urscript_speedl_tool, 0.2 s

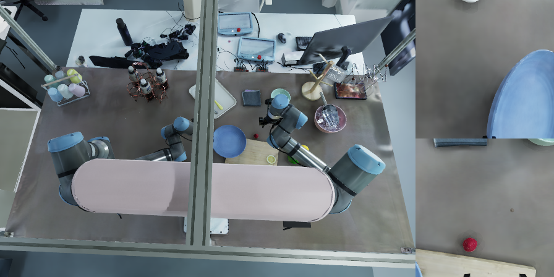R 351 1429 616, 0 100 -1, 100 0 -4, 58. L 9 1523 560, 56 83 -2, 83 -56 -4, 4. Camera 1608, -1 94 35, 100 1 0

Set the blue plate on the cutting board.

speedl(in_tool([0.000, 0.000, 0.000, 0.00, 0.00, 0.00]), a=5) # right
rq_move(87) # right
speedl(in_tool([-0.116, 0.156, 0.056, 0.00, 0.00, 0.00]), a=5) # left
rq_move(255) # left
